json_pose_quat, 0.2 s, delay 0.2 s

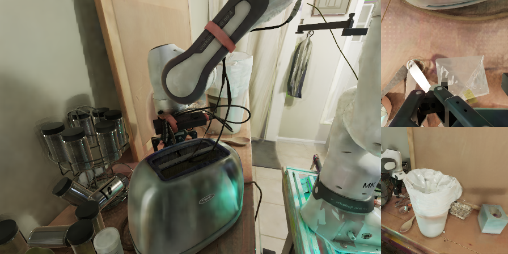R 462 27 41, -12 4 -99, 82 57 -7, 69. Camera 261 494 407, 29 -86 -43, -95 -31 -2
{"arm": {"position": [0.462, 0.027, 0.041], "rotation": [0.061, -0.461, -0.885, 0.007], "gripper": 0.069}}

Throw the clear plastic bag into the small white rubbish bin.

{"arm": {"position": [0.456, 0.025, 0.026], "rotation": [0.056, -0.459, -0.887, 0.010], "gripper": 0.070}}
